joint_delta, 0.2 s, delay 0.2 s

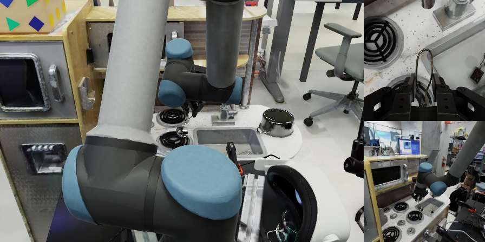R joints -193 -49 114 -177 -95 16, 636 -25 120, 34 -16 -93, -48 -88 -2, 21. Camera -354 47 726, 84 -4 -55, -3 -100 1

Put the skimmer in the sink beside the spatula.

R368592322840564548479
